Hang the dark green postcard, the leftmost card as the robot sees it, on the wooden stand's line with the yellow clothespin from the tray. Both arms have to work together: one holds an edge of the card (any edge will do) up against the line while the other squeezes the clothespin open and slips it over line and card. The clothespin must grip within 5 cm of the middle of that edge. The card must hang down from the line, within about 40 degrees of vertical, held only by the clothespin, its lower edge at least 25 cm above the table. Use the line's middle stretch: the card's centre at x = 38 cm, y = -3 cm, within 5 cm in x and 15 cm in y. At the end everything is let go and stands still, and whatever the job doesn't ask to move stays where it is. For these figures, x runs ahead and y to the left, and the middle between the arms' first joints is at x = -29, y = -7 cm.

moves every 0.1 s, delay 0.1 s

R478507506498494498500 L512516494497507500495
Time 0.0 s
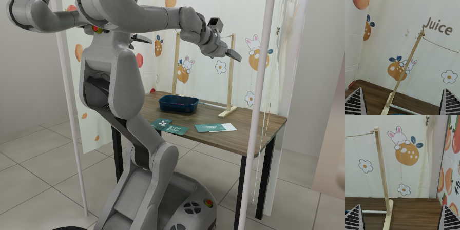C521 R560538525551539577582504443119e453489404 L458530604554531578584472453119e375494462

R457514512496488496500 L523533489494515501495
R448520514495485495500 L530540487492518501491e471529542
R448521515494485495500 L532538487492518500493e470528549
R451525517492485498500 L531540486493518501491
R455527518491486501500 L530539487493518501494
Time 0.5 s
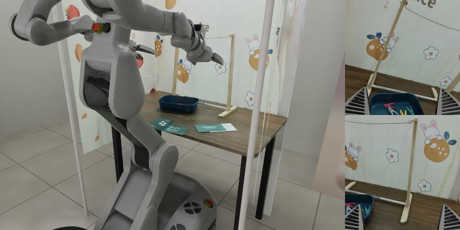C521 R536547533535544583593494464119e459487398 L471549598573541555568466435104e367504478

R460532520489487503500 L529538488493518501491
R465533521487487505500 L529538488493518501494
R468534523487487505500 L527539488493518501492
R470533524487488505500 L527538487492519501494
R476528522489489504500 L521537487492519501491
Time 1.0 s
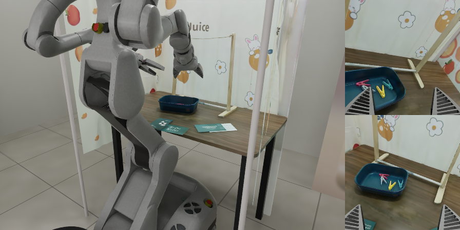C521 R515566542510565575599499488119e472505403 L485569590585547523545456422089e362514504

R483524520491491502500 L516536487493518501494
R489518515493494501500 L509535487493517502491
R493512510495496501500 L503532489493516502494
R498505505498498500500e502508513 L497529490490512504490
R501502502e494501505 L493526490487508506493
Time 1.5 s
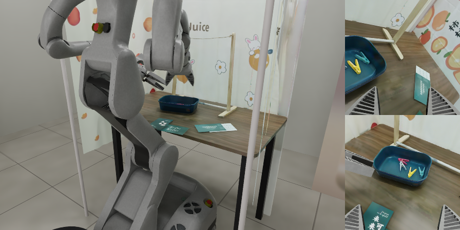C521 R509574548500573568600501498119e484521416 L490587580586551490524444421073e363516530

L489524487484507508490
L486524486484507508494
L481523487485507507490
L478522486484507507493
L475521486484507508490
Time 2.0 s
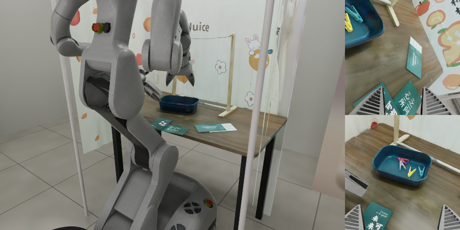C521 R509574548500573568600501499119e482521417 L482600569576554463522425437056e369514549

Re490498502 L474520488485506508494
Re489498503 L472521489485506508491
R498500500 L473521489485506508493e527485543
L478517495488505506490e529486540
L481513504492504505493
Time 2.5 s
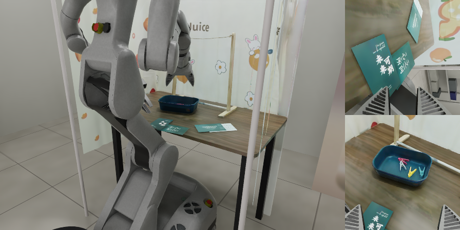C521 R509574548500573568600501499119e480521418 L468612557562549439527413458039e379510566

L490508504494503503500
Re488497504 L495506502496502502500
Re488497504 L500502503
R496500501 L502498505e506495507
L501498503e503496505
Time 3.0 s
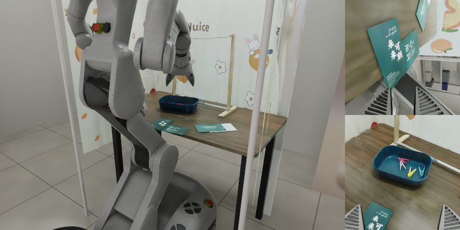C521 R509574548500573568600501498119e478520418 L464615556558546433529411464036e388508574

L499501505
L501500502
hold
hold
hold
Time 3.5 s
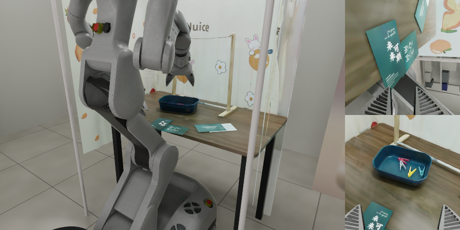C521 R509574548500573568600501498119e477520418 L464614557558546433529411463036e388507574

hold
hold
L498510494498492498500
L497520489496485496500
L492528481495482496500
L494528480495482495500
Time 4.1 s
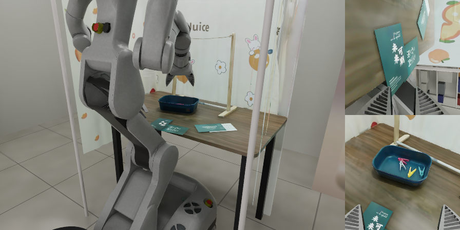C521 R509574548500573568600501499119e477520418 L464620556572541443530409471036e386511569

L495527479495482495500e503519478
L500522482495482495500e509519480
L507518485498490498500
L519510482499497499500
L522503487
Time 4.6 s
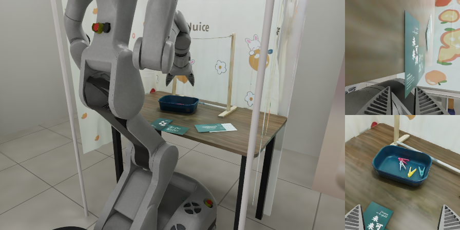C521 R509574548500573568600501499119e477520418 L467630547584534459530406483036e387519560

L518500490
L509499493499500500494
L503498497499500500494
L500495499499500500488
L500492500499499500488
